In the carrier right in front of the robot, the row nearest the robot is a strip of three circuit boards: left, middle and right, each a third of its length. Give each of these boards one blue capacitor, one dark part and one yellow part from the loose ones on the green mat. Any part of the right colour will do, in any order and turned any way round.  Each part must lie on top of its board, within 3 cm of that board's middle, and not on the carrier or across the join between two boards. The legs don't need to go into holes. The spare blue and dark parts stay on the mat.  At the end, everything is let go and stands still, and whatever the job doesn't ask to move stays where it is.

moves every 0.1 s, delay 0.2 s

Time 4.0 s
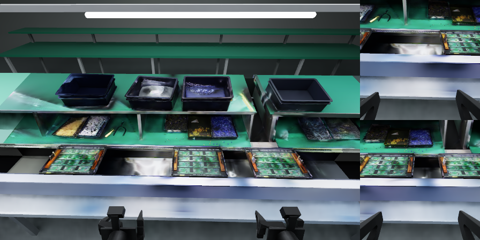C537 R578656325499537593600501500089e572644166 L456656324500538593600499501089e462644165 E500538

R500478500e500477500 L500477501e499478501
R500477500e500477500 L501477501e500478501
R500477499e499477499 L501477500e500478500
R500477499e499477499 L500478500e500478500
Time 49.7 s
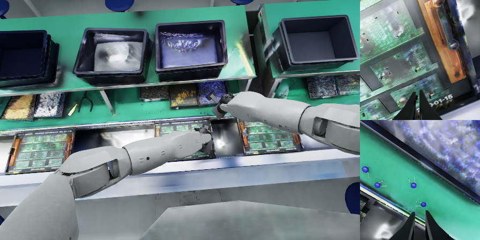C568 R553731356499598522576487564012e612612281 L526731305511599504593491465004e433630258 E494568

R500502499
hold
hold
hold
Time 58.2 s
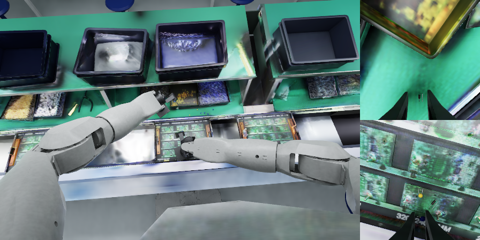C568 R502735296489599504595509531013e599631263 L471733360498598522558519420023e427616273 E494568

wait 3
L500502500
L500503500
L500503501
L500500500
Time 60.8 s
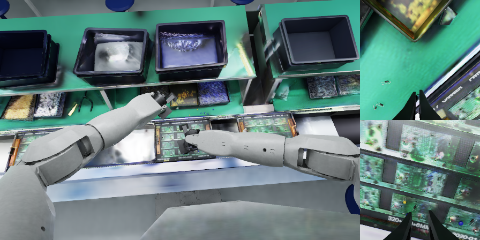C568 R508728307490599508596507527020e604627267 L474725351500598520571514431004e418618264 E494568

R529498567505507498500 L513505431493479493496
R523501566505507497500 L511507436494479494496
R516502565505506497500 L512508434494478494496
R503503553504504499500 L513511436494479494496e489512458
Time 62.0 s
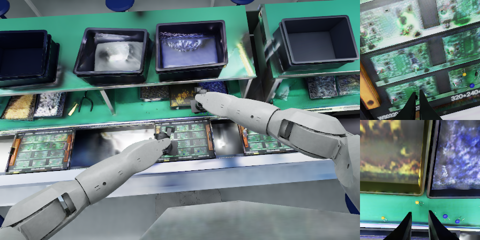C568 R525730359498598522599499510020e591621280 L485732300511599506598490481004e408631230 E494568

R500502500 L494499508
R499502499 L496500504
R499502499 L497500504
L497500504
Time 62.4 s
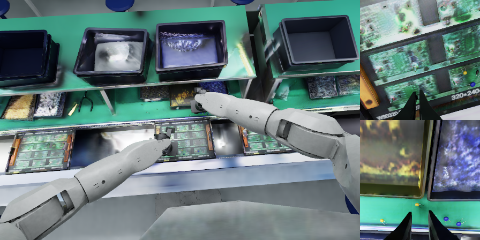C568 R525731359498598522599499510020e590621281 L484732301510599506598491481004e407629232 E494568

L497500504
L498500503
L499501502
hold
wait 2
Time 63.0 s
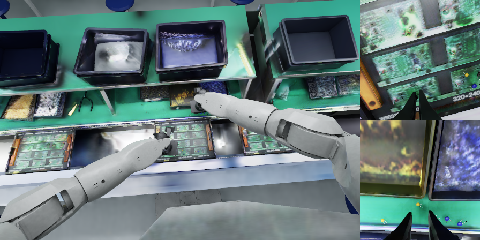C568 R524731359498598521599499511020e590622281 L484732302510599506598491481004e407629232 E494568

hold
R500503502500501500506 L499503499
R500506504500501500506 L499505498
R499505503500500500505 L499505497
R498504503 L499506497e496496508
R499505504 L500507496e496495510
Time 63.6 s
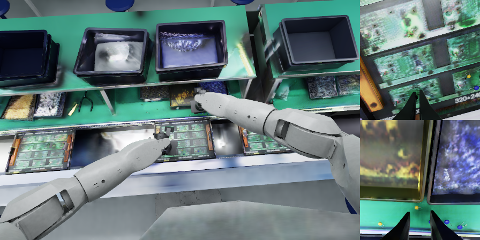C568 R525732360499598521600499510024e588622281 L483732302510599507598492481004e407629233 E494568

R500504506 L498505499
R500504505 L497503504
R499502503 L499503501
R499502502 L500502499
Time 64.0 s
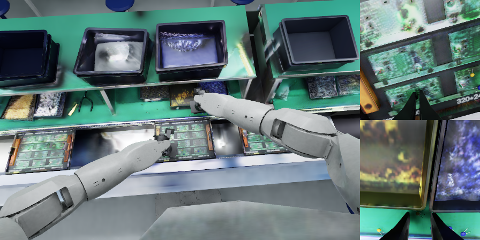C568 R524734361499598521599499511025e586622281 L483734301510599507598491481004e406628235 E494568

R500501503 L501501498
R500501503 L502502498
R500501503 L501502499
R500501503
R500501503
R500502503
R500501502501501500475 L500501499500500500514
R500501502501501500475 L500501499500500500507
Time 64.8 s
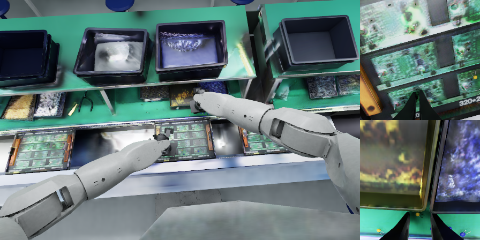C568 R524734361499598520599499511025e585622281 L483734301510599507598492482004e406628235 E494568

R503500502501501499488 L501501500500500500505
R502501501500501500490 Le499499504
R501501501500500500490 Le498498504
R500501500500500500490
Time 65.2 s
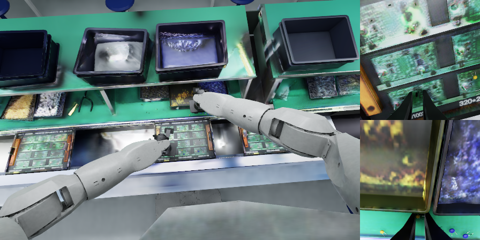C568 R523734361498598521599500511011e585622281 L483735301510599507598492481012e406628235 E494568

R502501500 L499500502
hold
hold
hold
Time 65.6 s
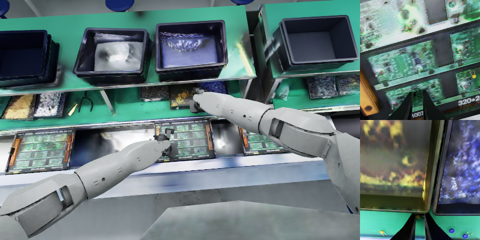C568 R523734361498598521599500511011e585622281 L483735301510599507598492481012e406628236 E494568

hold
hold
hold
hold
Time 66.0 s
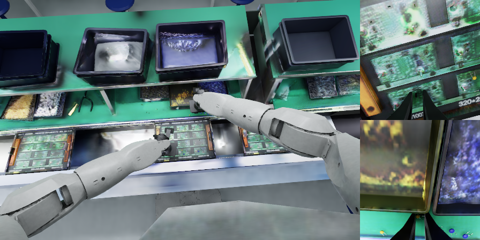C568 R523734361498598521599500511011e585622281 L483734301510599507598492481012e406627236 E494568

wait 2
R500497499 L500498500
R500494499 L500494500
R501491492 L499495501
R502490487 L500497501
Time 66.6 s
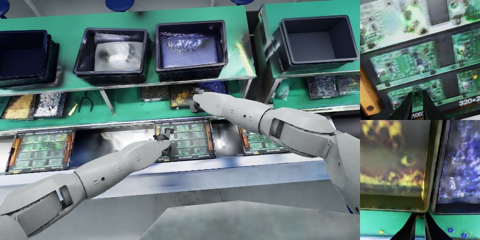C568 R524733361499598521599499510011e586622281 L483734301510599507598492482012e406627236 E494568

R502489473498499501490 L500498501e496495508
R504492458496497502490 L500497501e495494509
R504495443495496502490 L499495505
R506498437495497502490 L499495506
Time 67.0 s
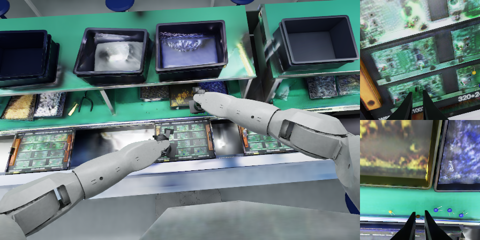C568 R522727355498598521599500512011e593621279 L483734299510599506598491482012e404626237 E494568

R504501434495497502490e534510469 L501496503
R504503433495496502490e530510468 L501496501
R503506432495496502490 L500496501e496495506
R503507434495496502490 L500496501e495494508
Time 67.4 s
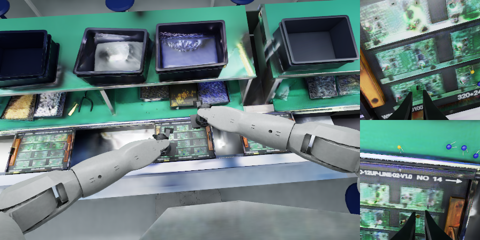C568 R523725332494599515599503516011e607623270 L482732300509599506598492481012e403625238 E494568

R504509446496497501490 L499495504
R503510456497497501490 L500495504
R502509470498498501490 L501496502
R502509479 L500496501
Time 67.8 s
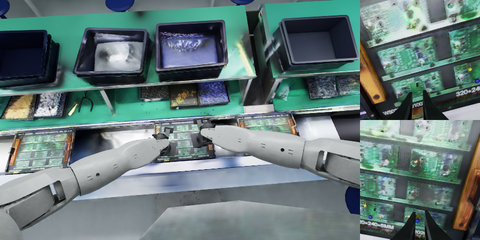C568 R522727308491599509597507521011e614626260 L482731300509599506598492481012e402623240 E494568

R502508488 L500496502
R500506492 L500496502
R500505495 L500496502e496495507
R500505496 L501496501e496494508
